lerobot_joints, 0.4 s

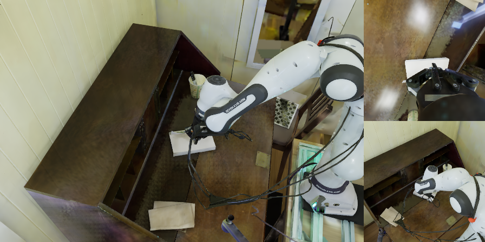R joints -10 10 4 -136 17 154 43, 541 -40 79, 16 12 -98, 87 45 20, 0. Camera 378 709 1137, 18 -61 -77, -96 -29 0
{"j1.pos": -10.0, "j2.pos": 9.8, "j3.pos": 4.3, "j4.pos": -136.2, "j5.pos": 17.1, "j6.pos": 154.5, "j7.pos": 42.7, "grip.pos": 0}

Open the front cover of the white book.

{"j1.pos": -12.5, "j2.pos": 11.0, "j3.pos": 0.5, "j4.pos": -127.0, "j5.pos": 14.1, "j6.pos": 144.4, "j7.pos": 40.3, "grip.pos": 0}
